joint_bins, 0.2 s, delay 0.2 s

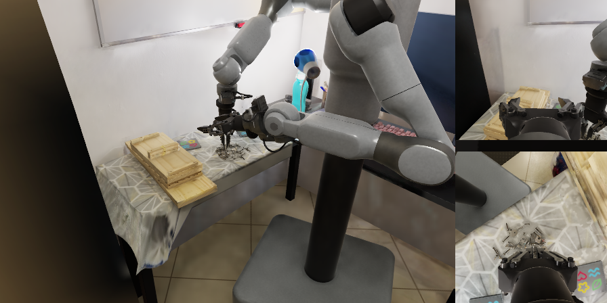R joints 24 81 -94 81 27 -32 -49, 430 34 33, 0 1 -100, 82 57 0, 10. L joints 98 -74 -33 -129 -12 18 2, 410 200 211, 94 -18 -29, -17 -98 3, 89. Camera -87 1044 682, 39 -77 -51, -89 -45 0

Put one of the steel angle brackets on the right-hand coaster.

127 128 128 128 128 128 128 19 128 128 128 128 128 128 128 255
